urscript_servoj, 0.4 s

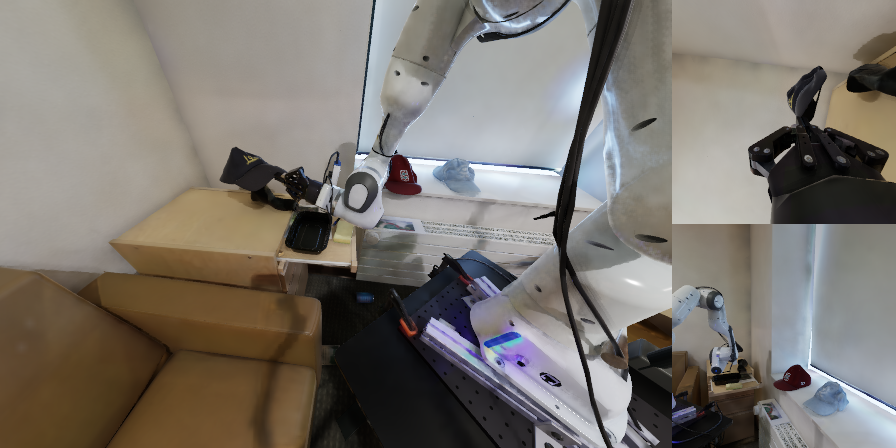R joints -5 41 15 -129 150 94 79, 644 232 204, 81 56 18, 21 1 -98, 1. Camera 72 400 480, 63 -45 -63, -54 -84 5
servoj([-0.0957, 0.7208, 0.2549, -2.2490, 2.6144, 1.6340, 1.3790])
rq_move(251)

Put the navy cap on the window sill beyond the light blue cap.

servoj([-0.1827, 0.6043, 0.2433, -2.4685, 2.5601, 1.4943, 1.3564])
rq_move(255)
